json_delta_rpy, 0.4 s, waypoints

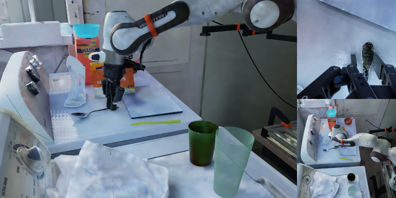R 640 -455 13, 12 3 -99, -28 96 0, 29. Camera 817 486 445, -30 -87 -39, -94 33 0

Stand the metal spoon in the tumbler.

{"arm": {"position": {"x": 0.3, "y": -0.1, "z": 0.0}, "grip": 0.45}}
